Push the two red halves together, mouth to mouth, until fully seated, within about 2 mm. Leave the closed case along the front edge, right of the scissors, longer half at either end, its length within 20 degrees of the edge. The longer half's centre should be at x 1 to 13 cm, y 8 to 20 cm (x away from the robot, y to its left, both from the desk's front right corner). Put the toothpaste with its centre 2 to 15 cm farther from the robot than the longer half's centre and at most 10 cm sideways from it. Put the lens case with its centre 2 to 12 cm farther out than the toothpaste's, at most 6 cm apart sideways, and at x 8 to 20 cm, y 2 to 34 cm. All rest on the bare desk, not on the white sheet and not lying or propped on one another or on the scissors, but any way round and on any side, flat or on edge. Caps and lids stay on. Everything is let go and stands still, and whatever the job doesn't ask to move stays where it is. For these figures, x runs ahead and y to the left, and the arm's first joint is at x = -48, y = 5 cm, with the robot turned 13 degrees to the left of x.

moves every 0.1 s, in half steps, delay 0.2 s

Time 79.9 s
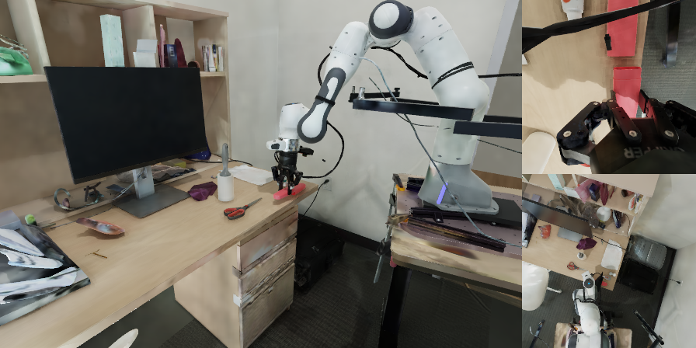C521 R522621515494599491578499438040e600469507

R486522509
R486516507
R484514508
R484514508
R484514508
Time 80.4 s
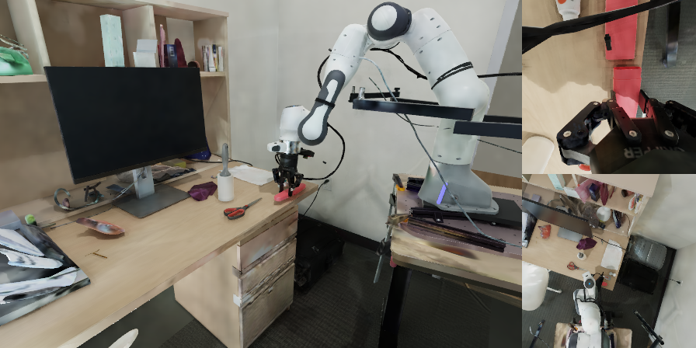C521 R523623515494599490578498437040e599470508

R486512507
R488510507
R489508504
R492504503
hold
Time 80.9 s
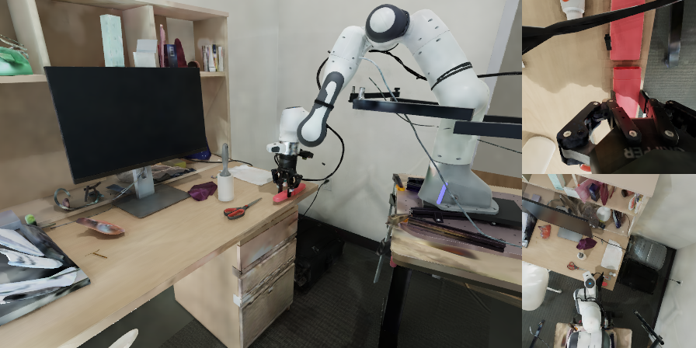C521 R522624516493599490578499438040e598472509

hold
R502496499
R504496499
R504496499
R504496499
R504496499
R504496499
R504496500
R504496500
R505498502
R508500504
R511500507502502499490
R512502508
